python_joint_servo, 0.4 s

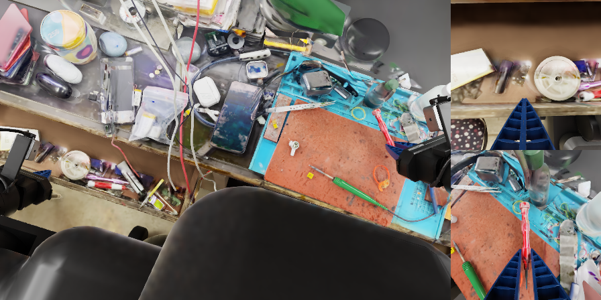R joints -7 -59 9 -109 106 -64 73, 358 -249 74, 29 44 -85, 62 -77 -18, 13. L joints 44 22 21 -108 -121 -48 -50, 103 433 -61, 43 -2 -90, -1 -100 2, 0. Camera 130 21 834, 16 5 -99, 30 -95 0
right.servo_j([-0.127, -1.032, 0.159, -1.903, 1.854, -1.115, 1.280])
right.gripper.move(0.013)
left.servo_j([0.768, 0.383, 0.361, -1.885, -2.118, -0.844, -0.881])
left.gripper.move(0.000)

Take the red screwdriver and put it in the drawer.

right.servo_j([-0.084, -1.049, 0.080, -1.982, 1.776, -1.132, 1.382])
right.gripper.move(0.000)
left.servo_j([0.809, 0.534, 0.451, -2.008, -1.863, -1.028, -0.899])
left.gripper.move(0.036)
